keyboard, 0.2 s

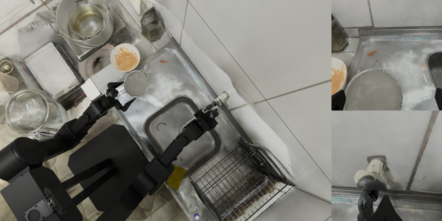R 234 939 95, 70 42 58, 64 0 -77, 0. L -191 973 194, 74 37 57, 60 2 -80, 100. Camera 1287, 0 99 10, 100 0 0

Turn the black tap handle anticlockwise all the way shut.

R> d1 w1
